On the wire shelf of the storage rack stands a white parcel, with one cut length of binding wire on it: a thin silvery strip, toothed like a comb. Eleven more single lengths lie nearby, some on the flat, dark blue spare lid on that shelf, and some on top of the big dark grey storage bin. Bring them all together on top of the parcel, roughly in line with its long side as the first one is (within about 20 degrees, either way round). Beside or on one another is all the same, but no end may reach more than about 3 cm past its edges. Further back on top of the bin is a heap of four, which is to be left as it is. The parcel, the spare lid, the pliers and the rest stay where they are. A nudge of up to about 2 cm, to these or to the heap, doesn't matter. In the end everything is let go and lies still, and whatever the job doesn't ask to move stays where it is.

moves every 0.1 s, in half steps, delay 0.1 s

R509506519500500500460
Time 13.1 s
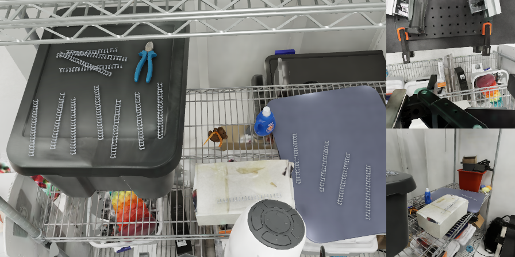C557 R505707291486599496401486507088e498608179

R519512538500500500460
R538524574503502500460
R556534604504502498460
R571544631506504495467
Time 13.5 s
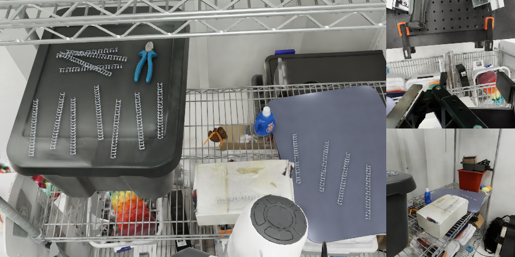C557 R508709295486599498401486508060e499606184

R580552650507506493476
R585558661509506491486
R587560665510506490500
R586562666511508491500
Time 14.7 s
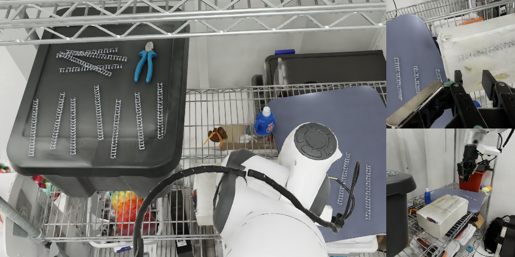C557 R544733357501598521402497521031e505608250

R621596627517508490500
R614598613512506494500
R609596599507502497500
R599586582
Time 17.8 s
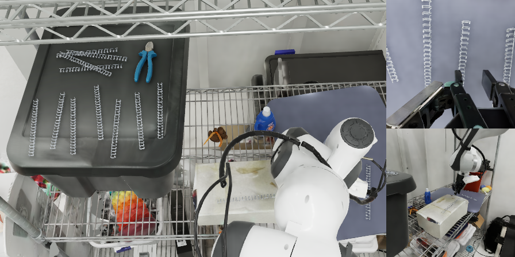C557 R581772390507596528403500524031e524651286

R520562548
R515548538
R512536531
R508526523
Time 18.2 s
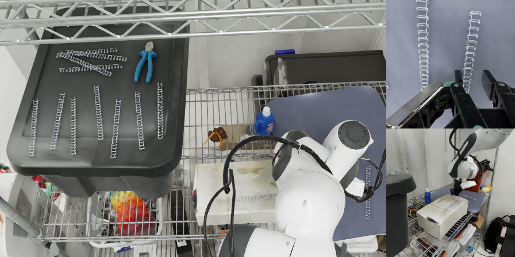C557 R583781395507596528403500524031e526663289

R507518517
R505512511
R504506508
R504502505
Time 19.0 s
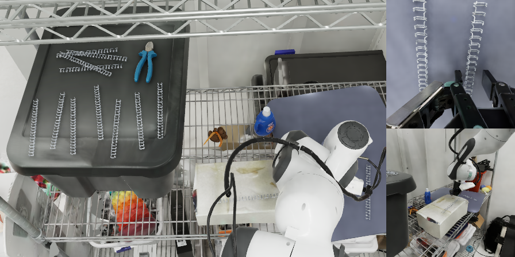C557 R584784398507596529403500525031e527668290

hold
hold
hold
hold
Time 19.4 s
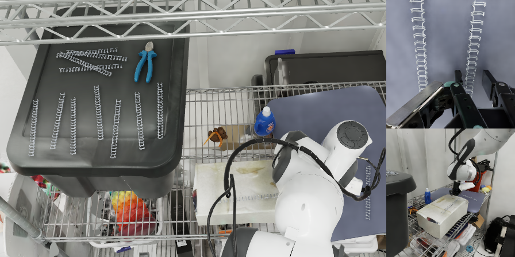C557 R584785398507596528403500526031e527668290

hold
hold
R498500499500500500468
R498502499500500500468
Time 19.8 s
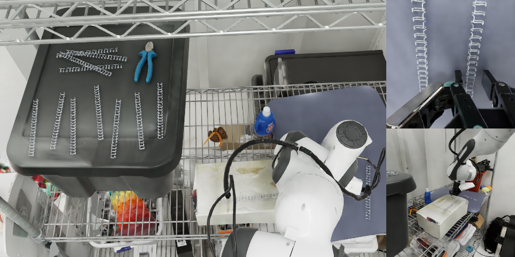C557 R585785398508596528403500526030e527668290

R498502499500500500471
R498502499500500500481
R498502499500500500488
R500502500500500500488
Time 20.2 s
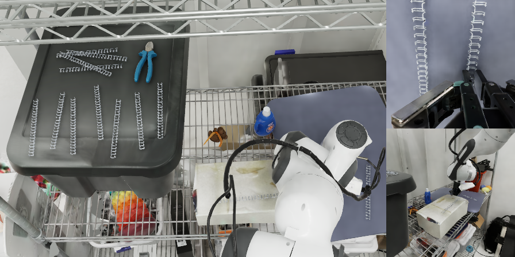C557 R585785398508596528403500526012e527668290

R500478500500500500488
R500454500
R498408499500486500490
R498366496499472502490
R483330486496446502490
R470312474498424503490
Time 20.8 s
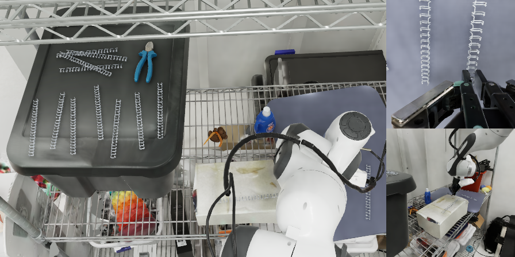C557 R585774401507595529402501519012e528663288

R418342457498404503490
R368380441498390503490
R326430431497382500490
R303466424497380500490
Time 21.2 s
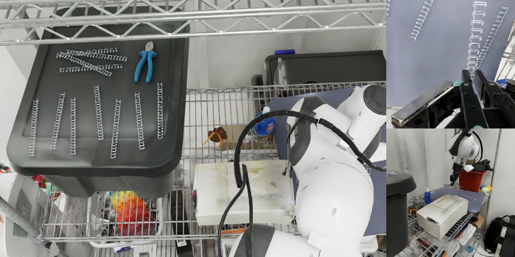C557 R575752400492595529403500474012e530648282

R299484421498378499490
R305490418498378499490
R325490422501378498490
R344488426501378498490
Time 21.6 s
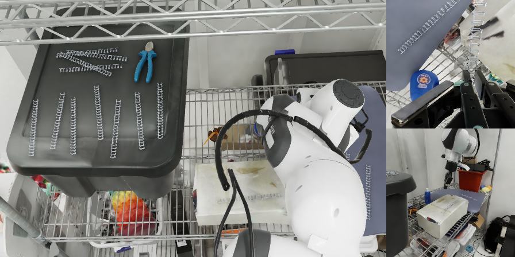C557 R545750393477596518435499424012e527638278

R371494436503392500490
R390502444503404500490
R422518454503428500490
R445530463503446500490
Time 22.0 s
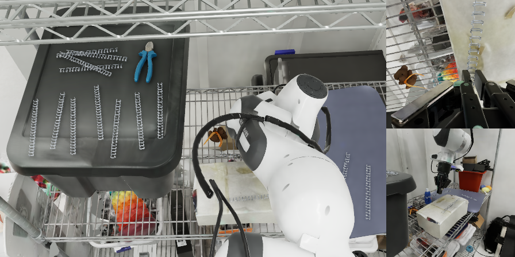C557 R524751386471596504483499402012e524636277

R471536475502466501490
R486540482502478501490
R494534491503486502490
R498526496504490501490
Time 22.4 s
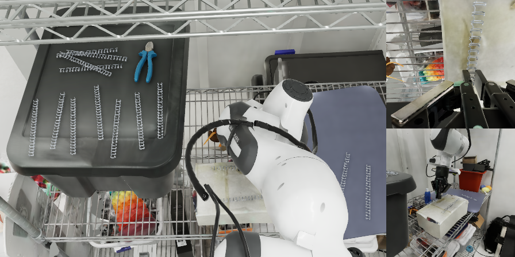C557 R518756382471596498499498400012e524637278

R499512502504494501490
R501504506506494499490
R503500507507496500490
R503498507507496500490
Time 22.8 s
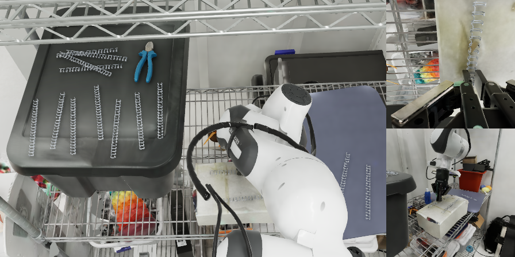C557 R518759381470595497500497400012e524638279

R501498508507496500490
R501498508507496500490
R501498506506496499490
hold
hold
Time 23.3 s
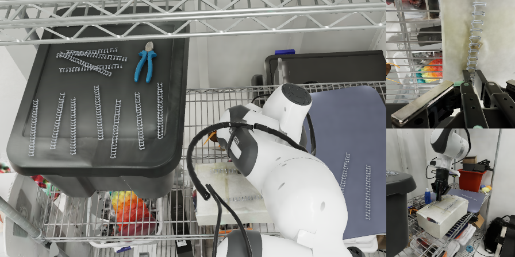C557 R518759382471596499502499400012e524638279

hold
R498500496
R498500496
hold
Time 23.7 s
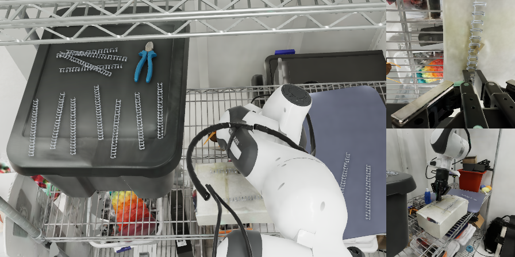C557 R518759382471596499502500400012e524638279

hold
R500496497
R498496499
R498496499500500500520
R498496499500500500520
R500496497500500500520
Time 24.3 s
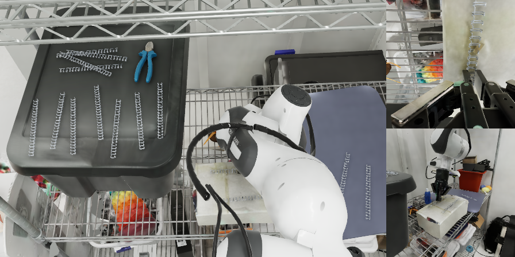C557 R518759382471596499502500400016e524638279

R501498498500500500511
R500498500
hold
hold
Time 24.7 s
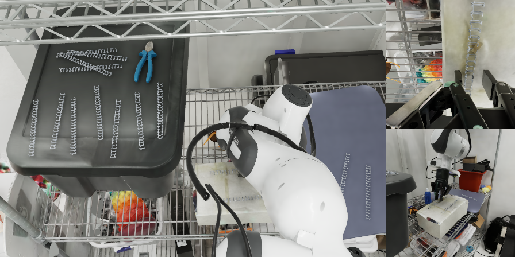C557 R518759382471596499502500400032e524637278

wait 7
R502480501
R503460502
R532440520499512502500
R559430537499526502500
R596446558498548503500
R620468576497566505500
